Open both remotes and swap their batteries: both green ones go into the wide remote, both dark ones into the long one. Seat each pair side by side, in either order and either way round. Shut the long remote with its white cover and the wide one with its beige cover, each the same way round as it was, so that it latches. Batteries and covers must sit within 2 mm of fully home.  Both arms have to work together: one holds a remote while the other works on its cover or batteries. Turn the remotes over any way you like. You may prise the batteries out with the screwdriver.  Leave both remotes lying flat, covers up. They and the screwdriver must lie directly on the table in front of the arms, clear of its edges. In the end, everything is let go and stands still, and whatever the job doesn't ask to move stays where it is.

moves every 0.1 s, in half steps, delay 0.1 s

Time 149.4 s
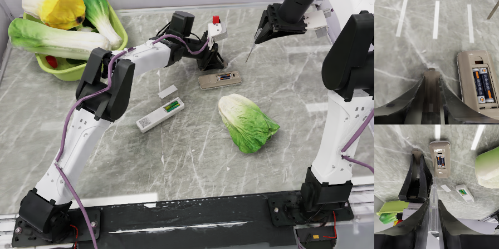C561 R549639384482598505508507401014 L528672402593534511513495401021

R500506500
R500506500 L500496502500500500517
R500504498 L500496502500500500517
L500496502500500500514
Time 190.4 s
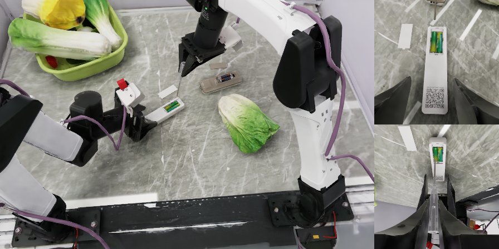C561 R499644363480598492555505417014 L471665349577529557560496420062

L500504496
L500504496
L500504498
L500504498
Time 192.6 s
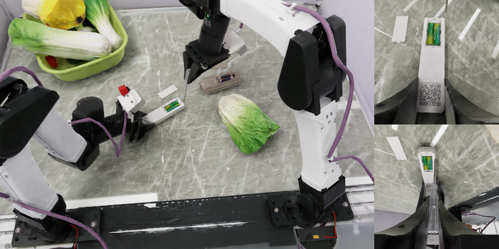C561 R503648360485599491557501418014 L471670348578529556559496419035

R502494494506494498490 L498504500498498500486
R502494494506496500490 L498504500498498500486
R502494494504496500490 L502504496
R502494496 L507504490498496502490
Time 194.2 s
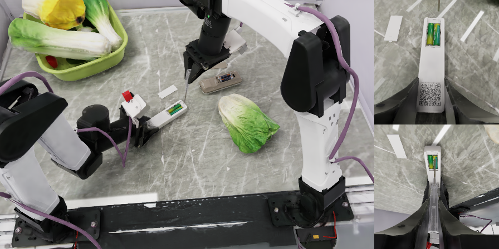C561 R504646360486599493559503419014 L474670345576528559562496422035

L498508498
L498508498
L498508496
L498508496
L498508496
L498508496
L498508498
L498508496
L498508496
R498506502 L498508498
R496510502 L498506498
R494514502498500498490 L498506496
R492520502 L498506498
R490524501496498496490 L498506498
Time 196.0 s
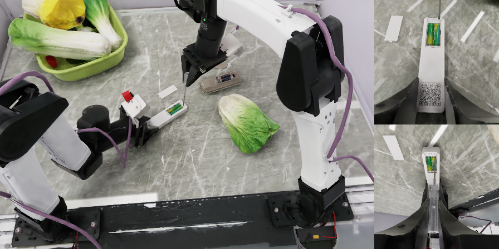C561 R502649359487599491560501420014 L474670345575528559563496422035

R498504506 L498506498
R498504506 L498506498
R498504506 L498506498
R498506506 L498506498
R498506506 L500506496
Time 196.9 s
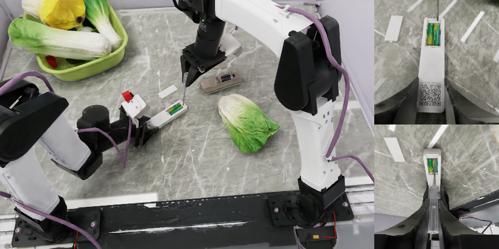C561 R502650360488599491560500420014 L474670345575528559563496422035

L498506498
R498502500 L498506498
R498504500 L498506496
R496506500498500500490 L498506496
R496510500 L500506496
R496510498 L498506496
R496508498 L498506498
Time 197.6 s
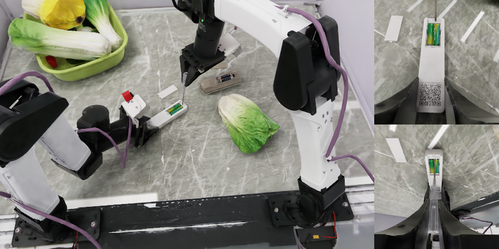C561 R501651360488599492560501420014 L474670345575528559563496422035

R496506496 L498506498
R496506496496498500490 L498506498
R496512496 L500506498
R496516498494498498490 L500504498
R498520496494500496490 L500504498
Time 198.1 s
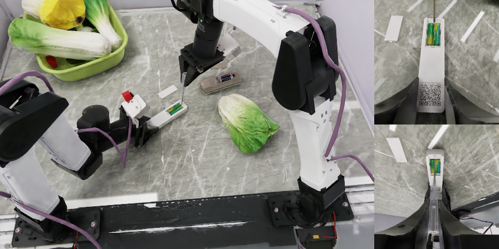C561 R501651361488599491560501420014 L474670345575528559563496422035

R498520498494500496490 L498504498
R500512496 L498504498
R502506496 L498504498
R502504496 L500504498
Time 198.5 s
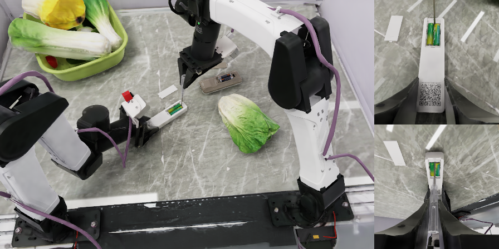C561 R500653361489599490560499420014 L474670345575528559563496422035

R502504496 L500504498
R502504496 L500504498
R502504496 L498504498
R502504496 L500504498
R502504496 L500504498
R502504496 L500504498
R502504496 L498504498
R502504496 L498504498
R502504496 L498504498
R502504496 L500504498
R502504496 L500504498
R502504496 L500504498
R502504496 L498504498
R502504496 L498504498
R502504496 L500504498
R502504496 L500504498
R502504496 L500504498
R502504496 L498504498
R502504496 L498504498
R502504496 L498504498
R502504496 L500504498
R502504496 L500504498
R508504500496500506490 L500504498
R514506503493500510490 L498504498
R520508505489500515490 L498504498
R522508507489500517490 L500504498
R524508507489496521490 L500504498
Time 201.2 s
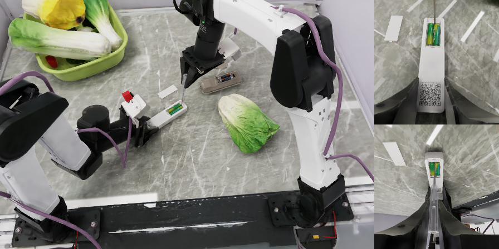C561 R501654361484598486558498419014 L474670345575528559563496422035

R524508509487494523490 L500504498
R520506507491494518490 L498504498
R518506507491494516490 L498504498
R516506505489494517490 L498504498
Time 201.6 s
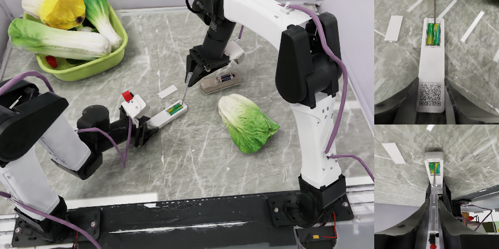C561 R503655362474595480558499419014 L474670345575528559563496422035

R518506507489496517490 L500504498
R518506507487496519490 L500504498
R520506507487496519490 L500504498
R518504507489496519490 L498504498
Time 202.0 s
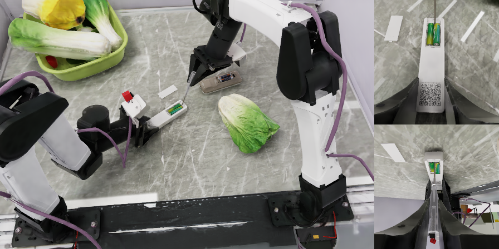C561 R504656363467591475558499419014 L474670345575528559563496422035

R514502505493496514490 L498504498
R512500503498494508490 L498504498
R510498501500496504490 L500504498
R510496505 L500504498
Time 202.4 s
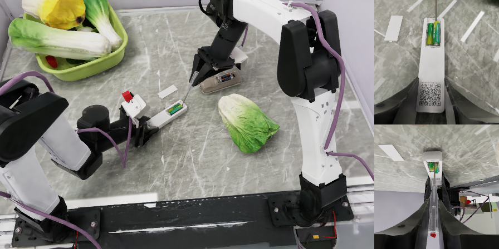C561 R505657363462588470559498419014 L474670345575528559563496422035

R510494507 L500504498
R510494507 L498504498
R508494506 L498504498
R506494506 L498504498
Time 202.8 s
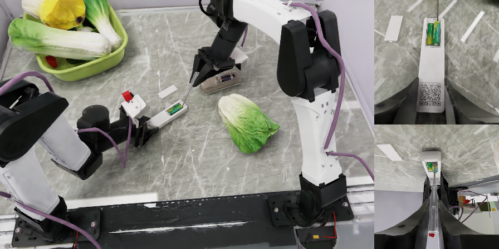C561 R506657363462587469560498420014 L474670345575528559563496422035

R504496506 L500504498
R502496506 L500504498
R502496506 L500504498
R500496506 L498504498
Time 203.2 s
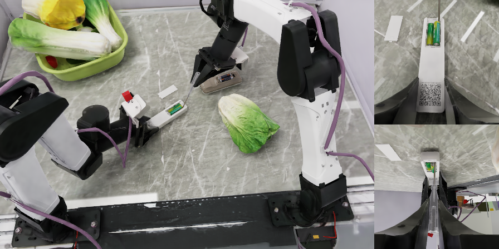C561 R506657363462587469560498420014 L474670345575528559563496422035

R500496506 L498504498
R500496506 L498504498
R500496506 L500504498
R500496506 L500504498
R500496506 L500504498
R500496506 L498504498
R500496504 L498504498
R500496504 L498504498
R500496504 L498504498
R500498504 L500504498
R500498504 L500504498
R500498504 L500504498
R500496504 L498504498
R502490506 L498504498
R506480508 L498504498
R509474511 L500504498
R511466513 L500504498
R513464511 L500504498
R512464505 L500504498
R493466486507496490490 L500504498
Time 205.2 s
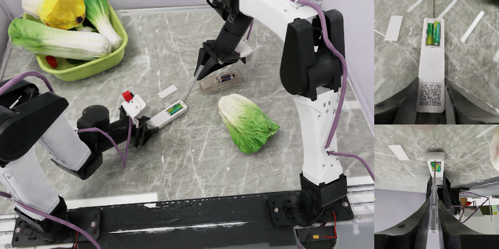C561 R509654367462589474558501419014 L474670345575528559563496422035

R474468468513496479490 L500504498
R472476466509496480490 L498504498
R462466462515498479490 L498504498
R464464466517500481490 L498504498
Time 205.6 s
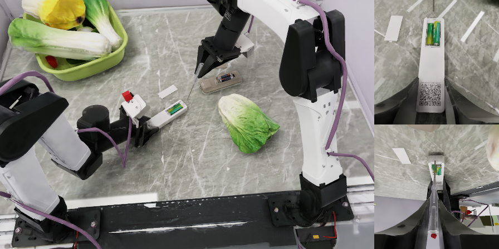C561 R508652366471593479559501419014 L474670345575528559563496422035

R472468472519504479490 L500504498
R475472477513502485490 L500504498
R477478477511502487490 L500504498
R479482479509502486490 L500504498
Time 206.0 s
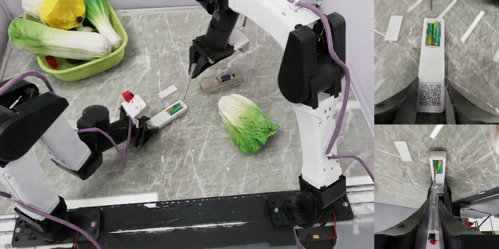C561 R506649365479597488559503419014 L474670345575528559563496422035

R477480477511502487490 L500504498
R473474474513500487490 L500504498
R471468474515500487490 L498504498
R477466479513500491490 L498504498
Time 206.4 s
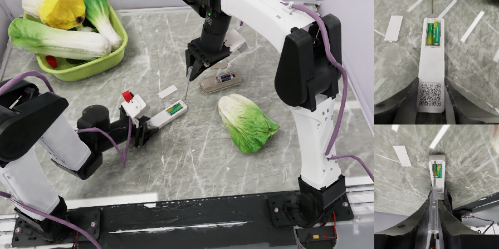C561 R504650364487599492558501419014 L474670345575528559563496422035

R483468483508500496490 L498504498
R489470485 L500504498
R491472485 L500504498
R491472483 L500504498
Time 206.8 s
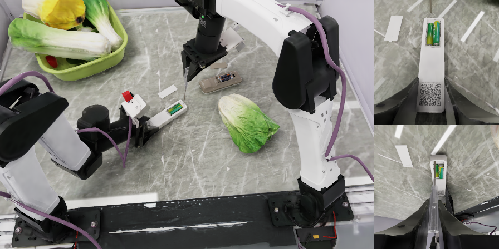C561 R503649364490599496558502418014 L474670345575528559563496422035

R489472483 L500504498
R489474483 L500504498
R491478485 L498504498
R495490490 L498504498
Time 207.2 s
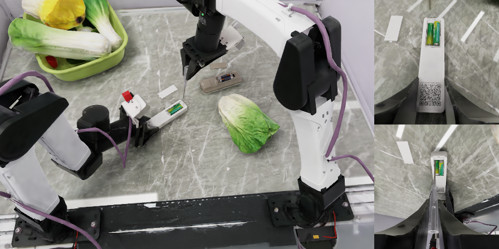C561 R502646363490599498558504418014 L474670345575528559563496422035

R498500494 L498504498
R500506498 L500504498
R498506500 L500504498
R498506500 L500504498
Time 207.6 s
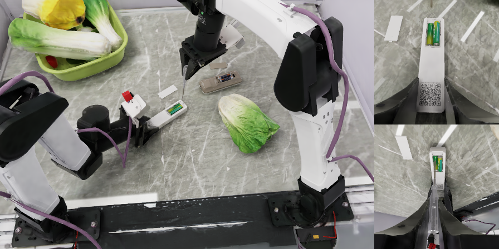C561 R502645362490599497558504419014 L474670345575528559563496422035

R498506500 L500504498
R498506500 L500504498
R498506500 L500504498
R500506502
R500506502 L498504498
R500506502 L498504498
R500506502 L498504498
R500506502 L500504498
R500506502 L500504498
R500506502 L500504498
R500506502 L500504498
R500506502 L500504498
R500506502 L498504498
R498512502
R496518504498500496490 L498504498
R494524504 L500504498
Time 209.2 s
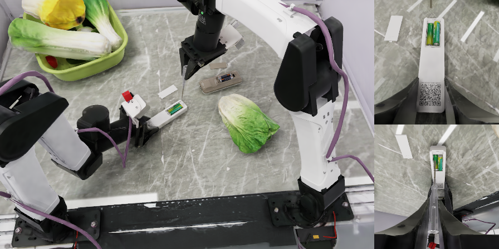C561 R502645362489599497558504419014 L474670345575528559563496422035

R494528502494498496490 L500504498
R494522502 L500504498
R492516502498498498490 L500504498
R490512501 L500504498
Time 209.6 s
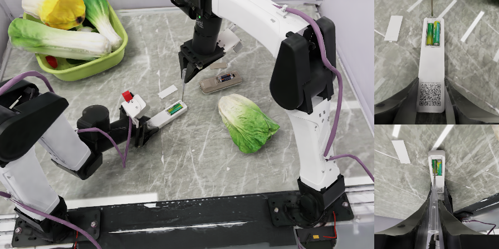C561 R501649362491599494558501419014 L474670345575528559563496422035

R490510501498498498490 L500504498
R490508501 L498504498
R492506500 L498504498
R494500496 L498504498
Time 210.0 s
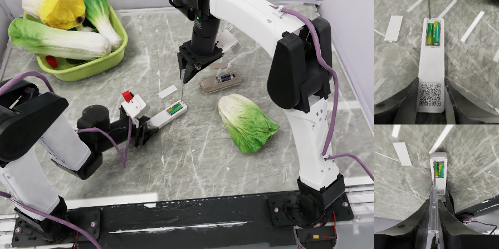C561 R501650363491599494558500419014 L474670345575528559563496422035

R496496494 L500504498
R496496494 L500504498
R496498494 L500504498
R498500494 L500504498
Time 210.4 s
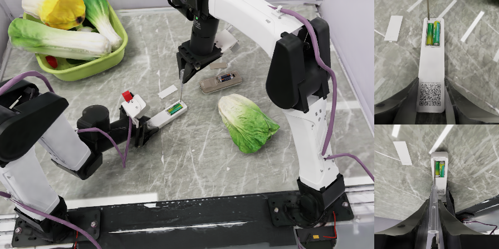C561 R500650363491599494559501419014 L474670345575528559563496422035

L500504498
L500504498
hold
hold
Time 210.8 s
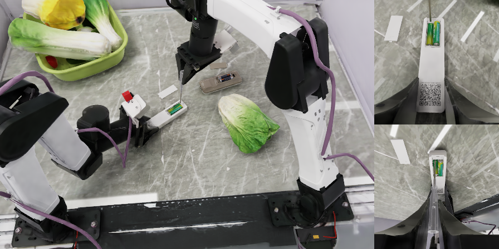C561 R500650362492599493559499419014 L474670345575528559563496422035

L498504498
hold
R500502504 L498504498
R500504504 L500504498
R500504506 L500504498
R500506506 L500504498
R498506506
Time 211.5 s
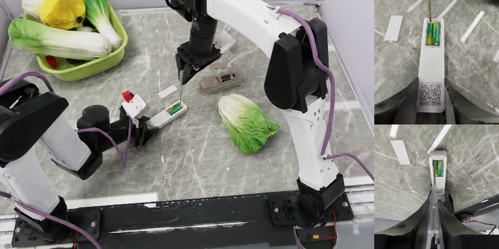C561 R500650362492599493559499419014 L474670345575528559563496422035

R498504504 L498504498
R496504504 L498504498
R496502502 L498504498
R496506504502498500490 L500504498
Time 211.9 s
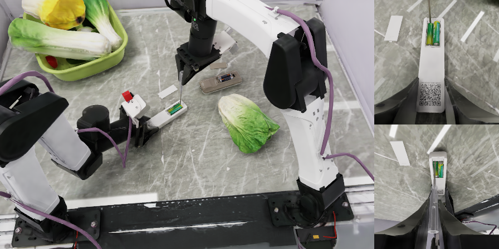C561 R500651362492599493559499419014 L474670345575528559563496422035

R496512504500498498490 L500504498
R494516506 L500504498
R494522506 L500504498
R496526508498498498490 L500504498
R496530508 L500504498
R494530508 L498504498
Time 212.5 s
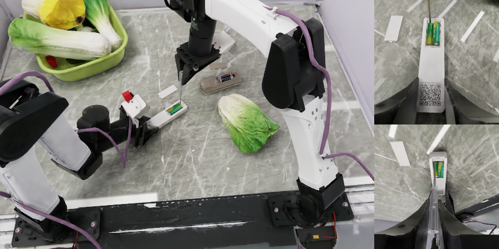C561 R500651362493599492559498419014 L474670345575528559563496422035

R496530506 L498504498
R496530506
R496528504 L500504498
R496528504 L500504498
R498528504 L500504498
R498528504 L500504498
R498526504 L500504498
R496526506 L498504498
R493526510500500498490 L498504498
R491526514502500500490 L498504498
R489526515 L500504498
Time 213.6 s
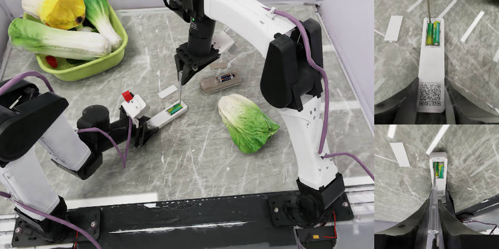C561 R499652363493599491559497419014 L474670345576528559563496422035

R487526517504500502490 L500504498
R485526521506500502490 L500504498
R487526521506500502490 L500504498
R487526521506500502490 L500504498
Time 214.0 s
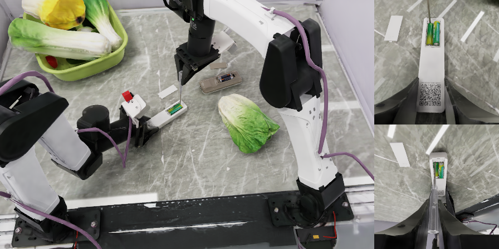C561 R499652363493599491559497419014 L474670345576528559563496422035

R487526519506500502490 L500504498
R487526519506500502490 L498504498
R487526519506500502490 L498504498
R487526519506500502490 L498504498
R487524519506500502490
R487524519506500502490 L500504498
R487528521508500504490 L500504498
R485530521508500504490 L500504498
R485534521508500504490 L500504498
R485536523510500505490 L498504498
R485538523510500505490 L498504498
R483540525510500505490 L498504498
R483540525510500505490 L500504498
R483538525510500505490 L500504498
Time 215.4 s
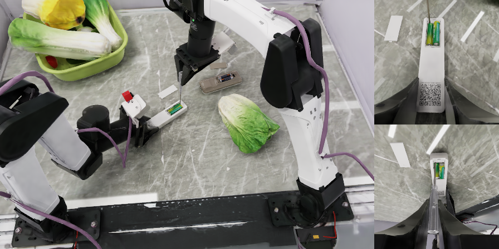C561 R499652363493599491559497419014 L474670345576528559563496422035

R485538525510500505490 L500504498
R485538525508500504490 L498504498
R485536525508500504490
R485536525508500504490 L500504498
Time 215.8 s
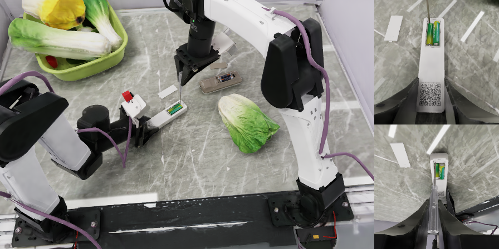C561 R499653363492599492559498419014 L474670345576528559563496422035

R485536525508500504490 L500504498
R485536525508500504490 L500504498
R485540521508500504490
R487544519508500502490 L500504498
R489548517506500502490 L500504498
R491552516 L500504498
R491552516 L498504498
R491550516 L498504498
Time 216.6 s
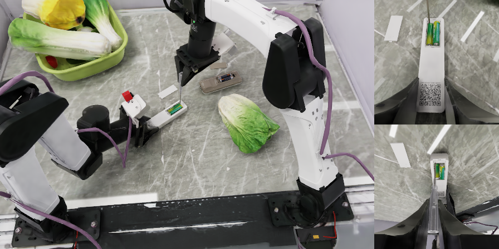C561 R499653362492599493559499419014 L474670345576528559563496422035

R491550516 L498504498
R491550516 L500504498
R491550516 L500504498
R491548516 L500504498
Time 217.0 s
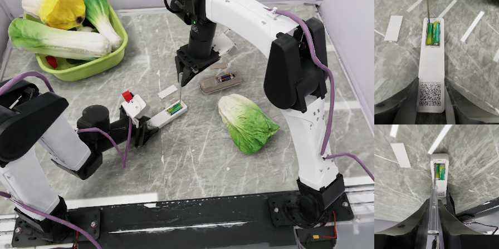C561 R499653362491599493559499419014 L474670345576528559563496422035

R491548516 L500504498
R491548516 L500504498
R497542516500500504490 L498504498
R501536514496498506490
R507530512493498510490
R511524511491498512490 L500504498
R514518507489498513490 L500504498
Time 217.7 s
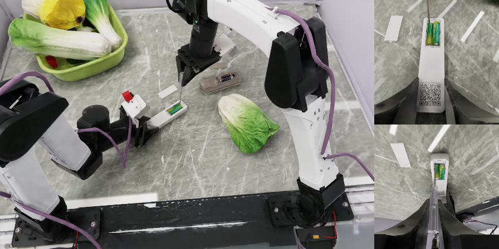C561 R500653363489599491559499419014 L474670345576528559563496422035

R516512505487496513490 L500504498
R518512505485496515490 L500504498
R520512507483496517490 L500504498
R518510507485498517490 L500504498
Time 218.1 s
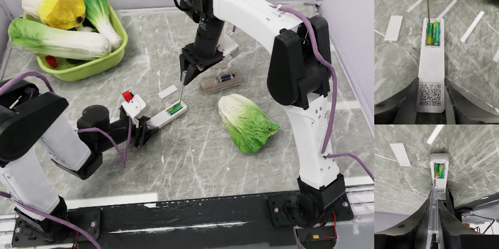C561 R501654364483598486559499420014 L474670345576528559563496422035

R518510509485498519490 L500504498
R518508507485498519490 L500504498
R518508507487498517490
R514506505491500514490 L498504498
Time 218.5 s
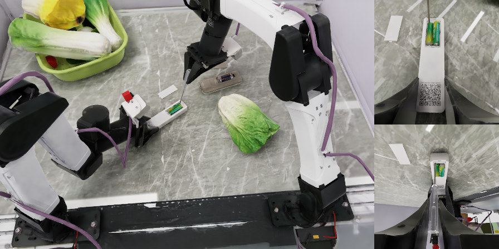C561 R502655365475595480560499420014 L474670345576528559563496422035

R510504503496498508490 L498504498
R508504500 L498504498
R508504500 L500504498
R510504501 L500504498
